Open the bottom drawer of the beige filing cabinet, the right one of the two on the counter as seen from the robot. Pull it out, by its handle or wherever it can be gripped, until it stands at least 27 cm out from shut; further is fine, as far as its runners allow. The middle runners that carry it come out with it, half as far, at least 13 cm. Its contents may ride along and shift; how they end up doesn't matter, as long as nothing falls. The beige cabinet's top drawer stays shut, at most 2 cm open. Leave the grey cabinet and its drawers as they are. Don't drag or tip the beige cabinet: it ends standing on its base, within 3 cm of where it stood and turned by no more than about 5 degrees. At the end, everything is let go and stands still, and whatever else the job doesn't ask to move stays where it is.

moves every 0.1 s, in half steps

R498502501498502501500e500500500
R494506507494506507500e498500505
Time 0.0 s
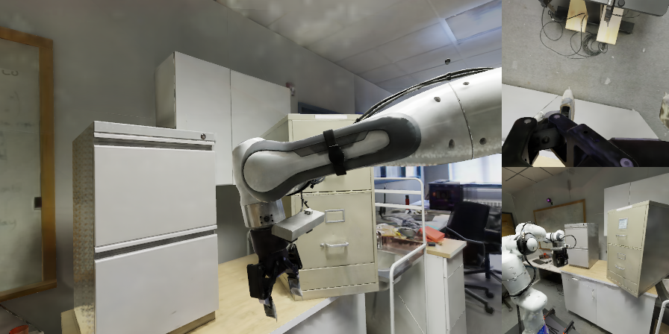C499 R518576374519598492435506424089e602499314

R489512515488512513500e495500510
R480518527481520522500e493500516
R472522545475528531500e492502523
R467522564470534539500e490502530
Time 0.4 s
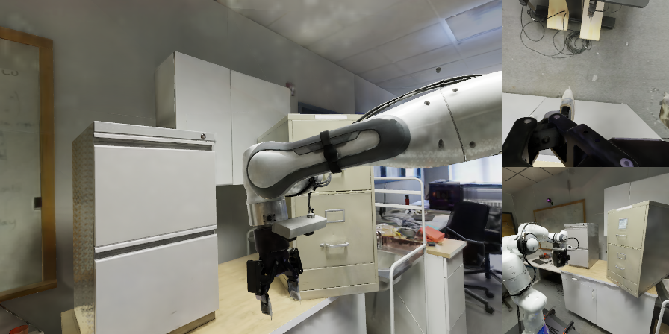C499 R515578377508598482428493431089e602499316

R464518585469542548500e490502536
R465510610470550555500e492504540
R471500637472558560500e495504543
R484490665476566565500e498504546
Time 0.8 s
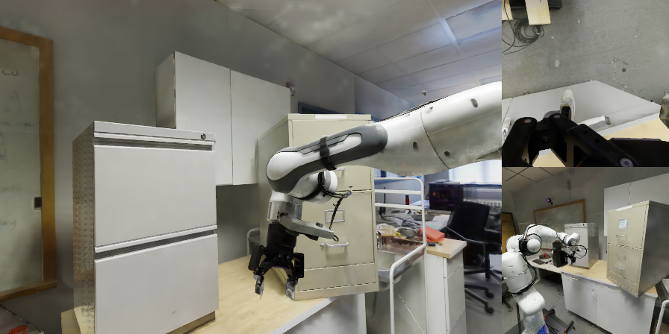C499 R511580393475592469418463456089e601499322

R506482695481574567500e503506548
R535476720487580567500e510506548
R570472739491586566500e514508548
R607470750496590562500e519508549
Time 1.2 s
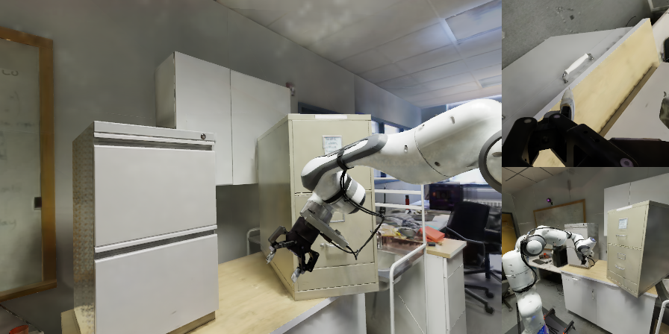C499 R517576427435574483426433495089e603500329

R646472752499594558500e522508545
R612482673500566539500e514506531
R636486664503566535500e518506530
R663486667505572535500e522506528
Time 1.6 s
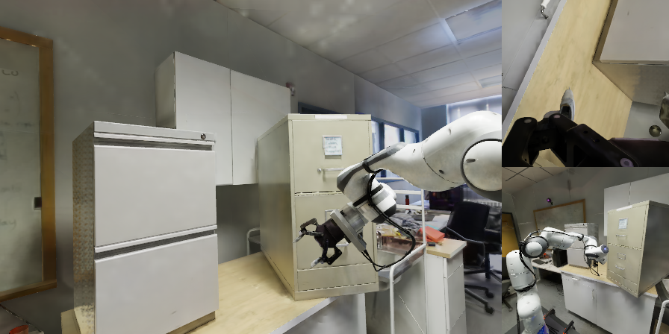C499 R538573457418556513447418522089e606501334

R709488677505582536500e528508528
R668496624506560526500e523506521
R679502609504558522500e525506520
R681504598503558520500e524506519
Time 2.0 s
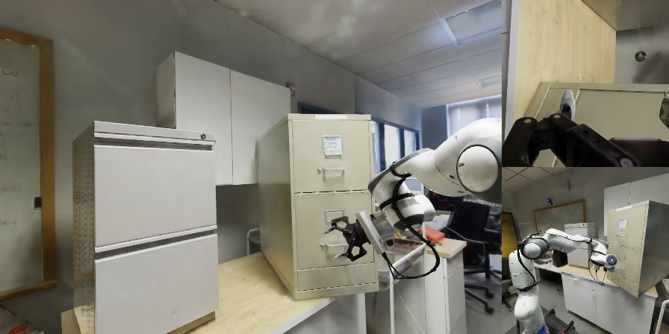C499 R567573478421544543470412536089e610502338

R692506593503562520500e526506518
R688510576505556518500e525506516
R656512554504546516500e522506513
R603508533504532509500e514504509
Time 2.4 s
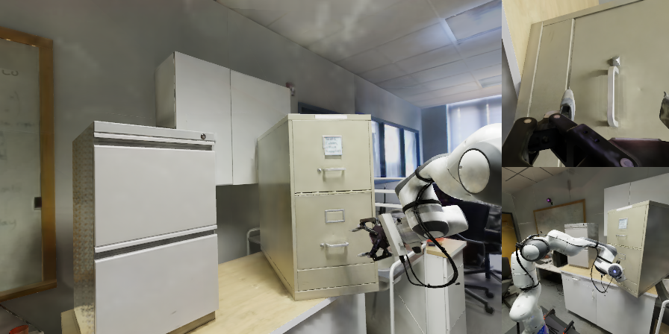C499 R595574489432537564489410541089e613503340

R550504519504518505500e506502504
R515500511503508501500
R501496508
R501496508
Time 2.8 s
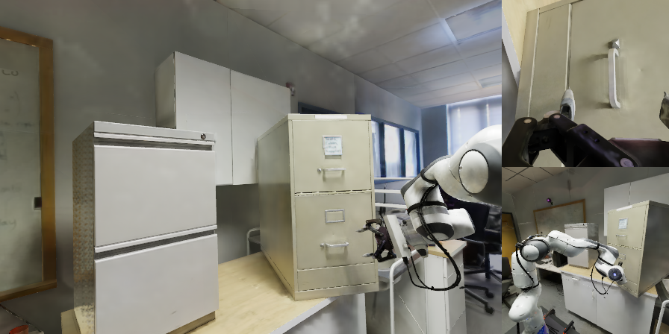C499 R599575490435536567492409542089e614504341

R503496507
R505496507
R502496506
R504496505
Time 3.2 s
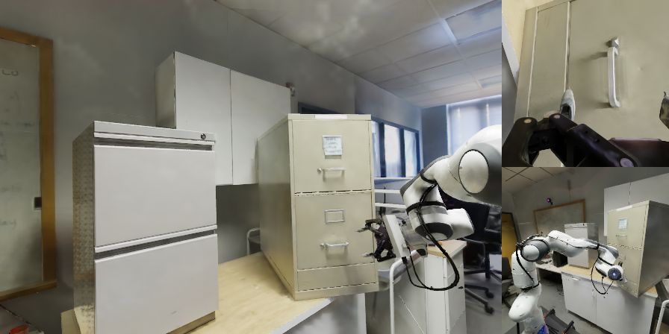C499 R599575491435536567493409541089e614504341

R503498503
R503498501
hold
hold
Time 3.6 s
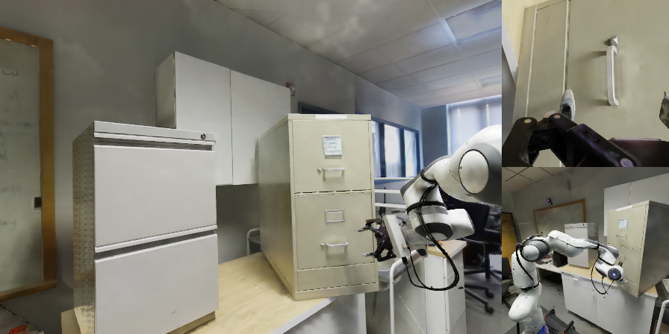C499 R599574491436535568493409541089e614504341

hold
hold
R485506517500500500460
R469512531500500500460
R456518547500500500460
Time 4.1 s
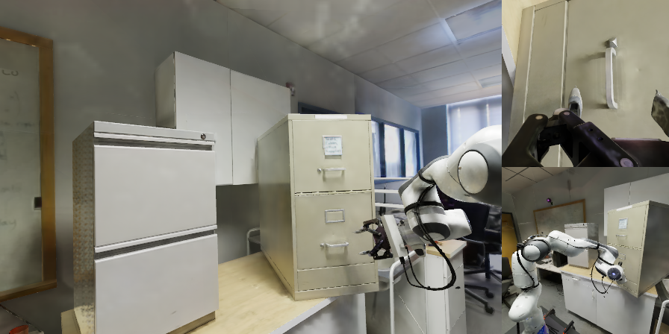C499 R597574493436535568493409540072e613504342

R449526556500500500460
R450528560500500500469
R452530559499500498478
R463526553499500498487
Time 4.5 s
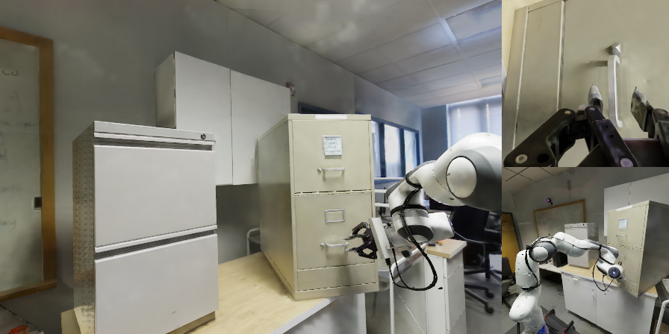C499 R589578499435535568493409541038e613506347

R469520546
R481512533
R490508523
R495504515
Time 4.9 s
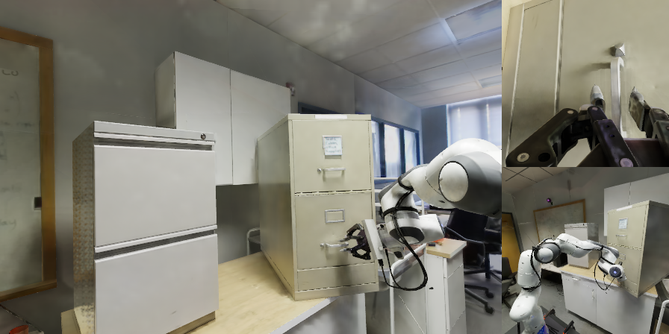C499 R587580503435535568493409541036e612508351

R498502511
R497502508
R498502507
R497504508500500500464
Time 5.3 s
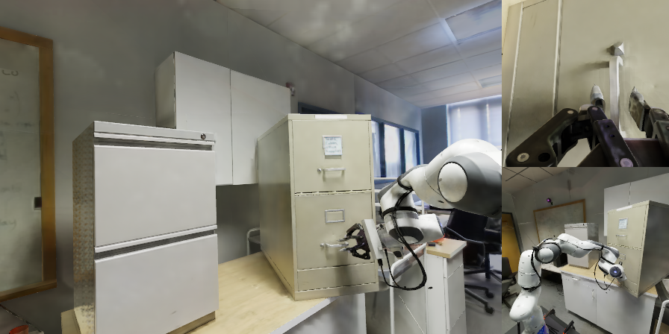C499 R586580504436535568493409541034e612508352

R496504506500500500464
R498504505500500500468
R501502502500500500477
R503500501500500500486
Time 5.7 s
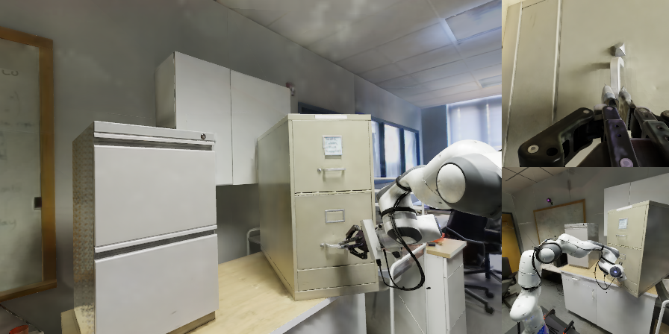C499 R586580504436535568493409541013e612509353

R503500501500500500488
R505500481500500500488
R508500460500500500488
R514500430
R518500401
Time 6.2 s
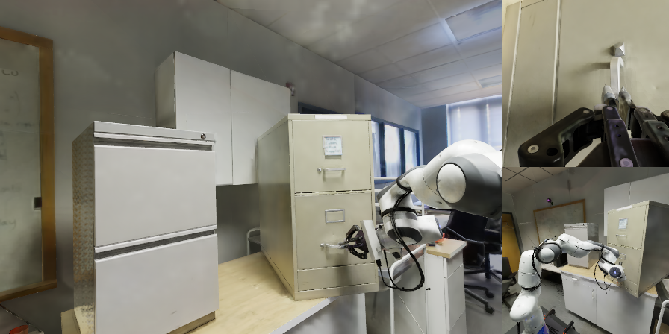C499 R586580504436534568493409540013e612508352

R519500392
R523500369
R524500356
R526500344
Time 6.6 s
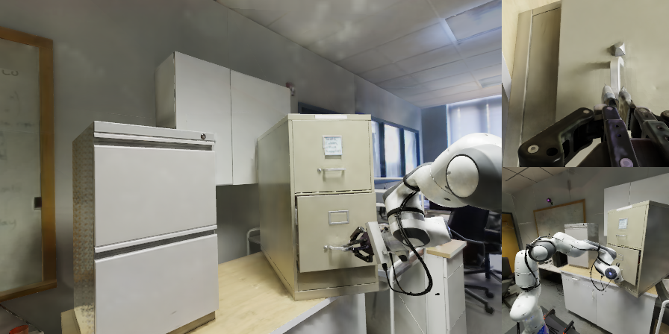C499 R587580495437535569493409540013e612505344

R527500335
R522500361
R521500359
R522498357
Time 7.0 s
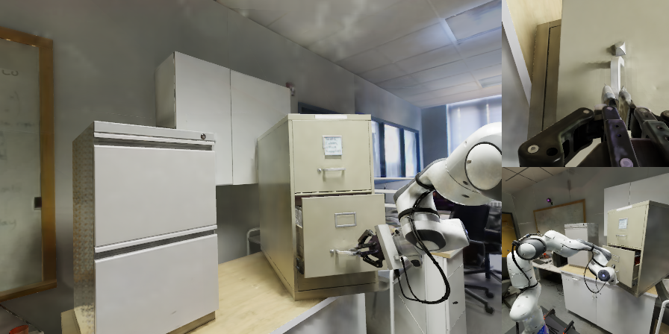C499 R589580482437536569493409540013e611501333

R522498350
R523498343
R523498337
R523498332
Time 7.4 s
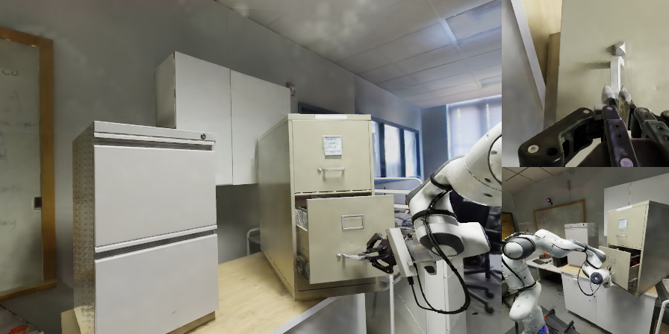C499 R592580469437536569493409540013e610499322

R523498332
R523498332
R523498332
R522498333
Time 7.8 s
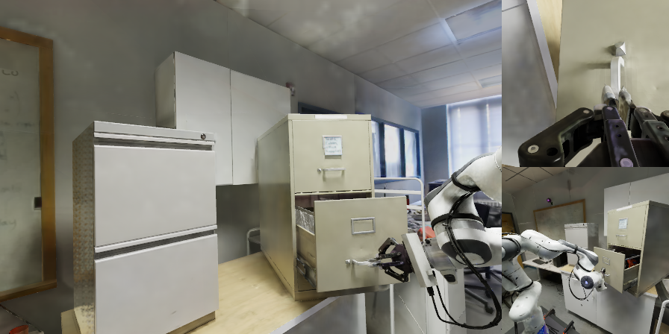C499 R594580454437536569492409540013e608499308

R521498338
R517498367
R515498377
R513496388
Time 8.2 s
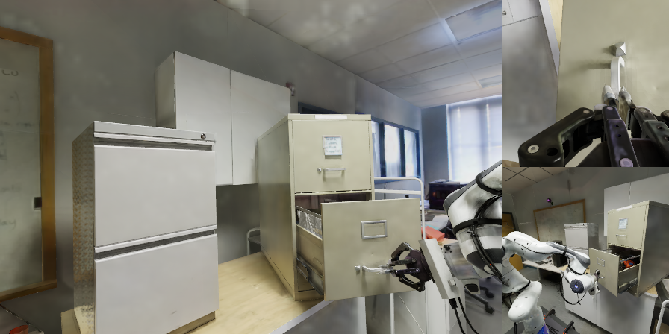C499 R596580441437536569492409540013e606501294

R511496395
R510496402
R509496411
R507496418
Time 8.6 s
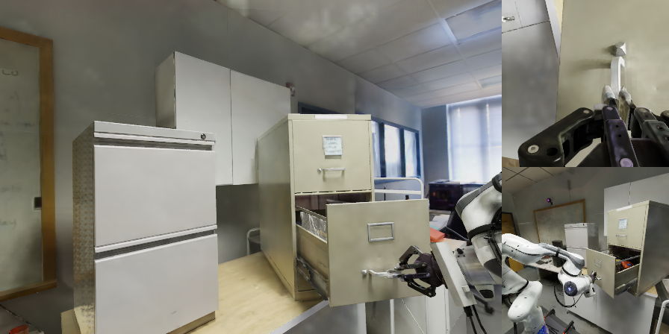C499 R598580432437536569492409540013e604504286

R506496427
R503496437
R503496445
R501496452
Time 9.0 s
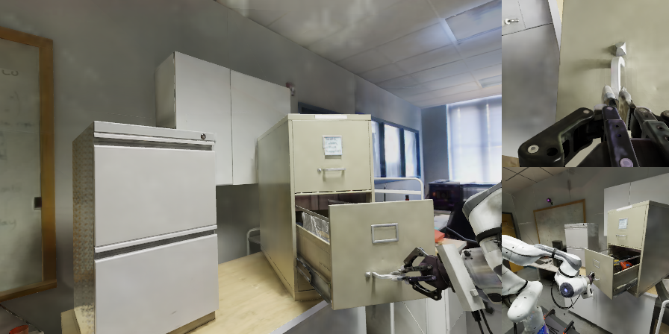C499 R598580429437536569492409540013e603505282

R499496464
R497496471
R498496477
R497496480
R497496480
R497496480
R497496480
R497496480
R497496480
R497496480
R497496480
R497496480
R497496480
R497496480
R497496480
R497496480
R497496480
R498494479500498504540
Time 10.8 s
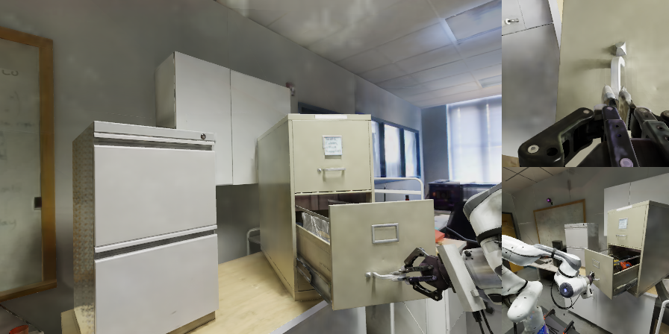C499 R598580429437536569492409540014e603506282

R500494477500498504540
R501492476500498504540
R501496476497498503540
R510488464496496501540
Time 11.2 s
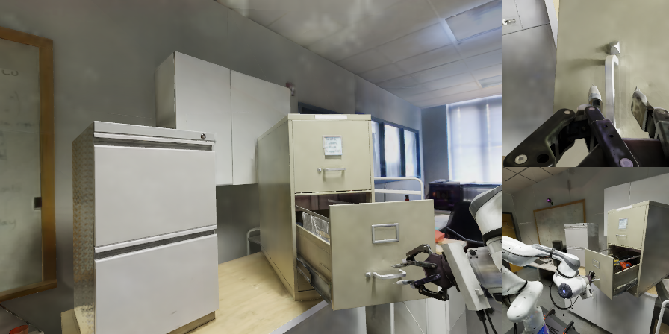C499 R600578427437535569493408539049e601507279

R522478451496496501540
R533468440496498501540
R538462436498498501531
R521474449498498501523
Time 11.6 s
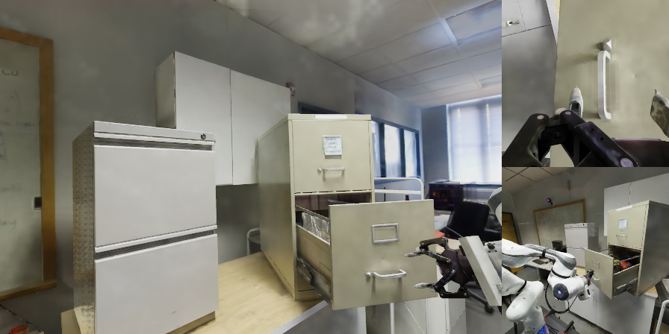C499 R606573422437535569492408539080e599509275

R505488464499498503514
R491502478496498501505
R487512483
R489514487
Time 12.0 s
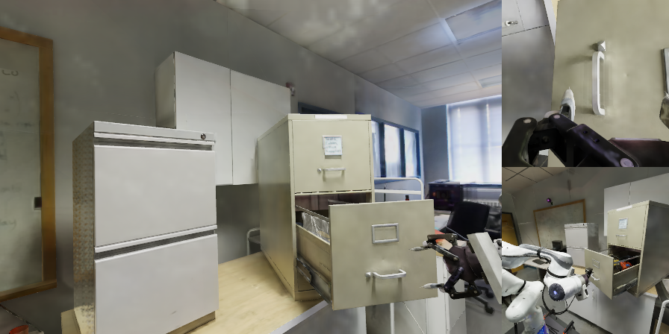C499 R607571419437534569493408539089e597511272

R489514489
R492510490
R495506493
R497502497
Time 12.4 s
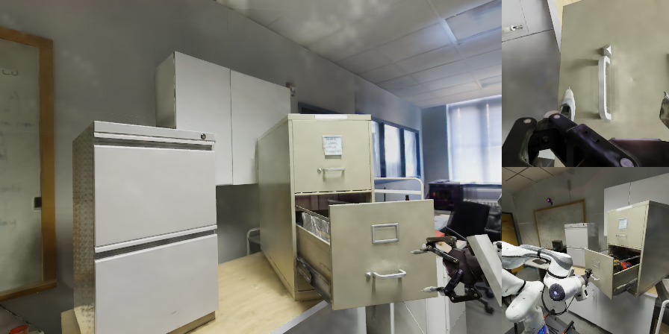C499 R606572418436535568493409541089e597511272

hold
hold
hold
hold
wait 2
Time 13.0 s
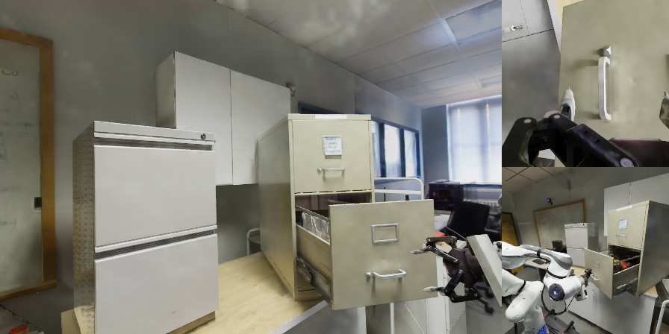C499 R606572418436535568493409541089e596512271

hold
hold
hold
hold
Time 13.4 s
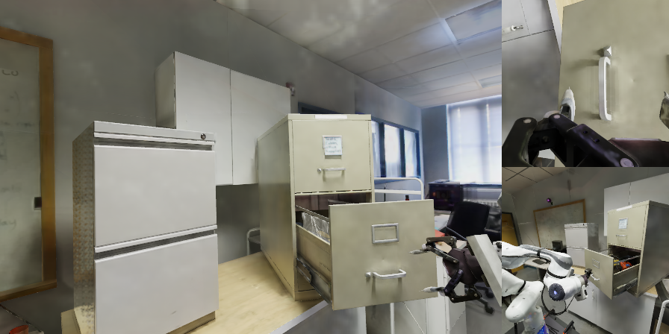C499 R606572418436536568493409541089e596512271

hold
hold
hold
hold
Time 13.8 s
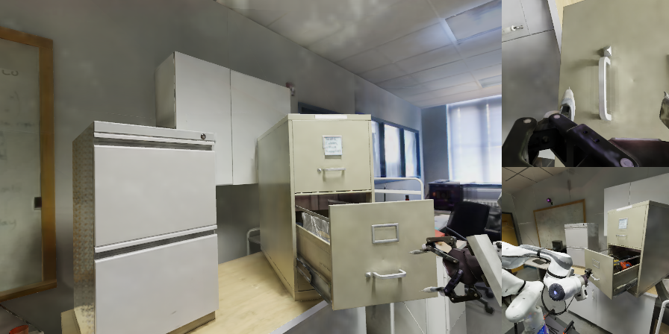C499 R606572418436536568493409541089e596512271

hold
hold
hold
hold
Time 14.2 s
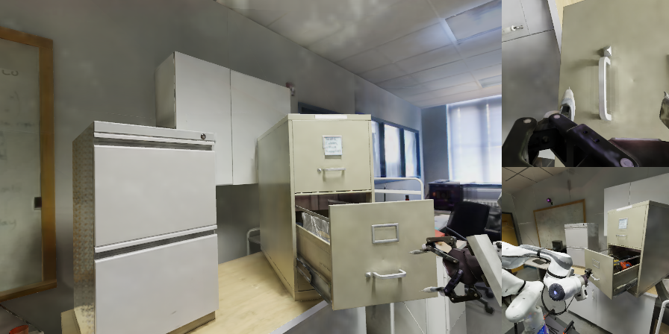C499 R606572418436536568493409541089e596512271

done
